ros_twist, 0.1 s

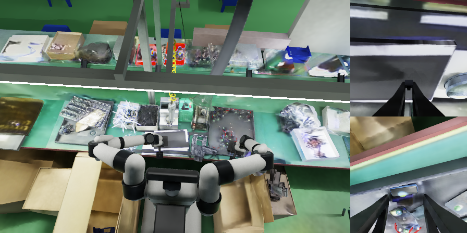R 359 -380 21, 13 -4 -99, 33 94 0, 43. L 380 111 37, 33 4 -94, -11 99 1, 8. Camera -199 -13 1343, 52 3 -86, 7 -100 1

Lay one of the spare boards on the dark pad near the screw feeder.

right_twist: {linear: {x: 0.000, y: 0.000, z: 0.000}, angular: {x: 0.00, y: 0.04, z: -0.05}}
right_gripper: {position: 0.036}
left_twist: {linear: {x: -0.001, y: -0.001, z: -0.010}, angular: {x: -0.02, y: 0.01, z: 0.07}}
left_gripper: {position: 0.021}
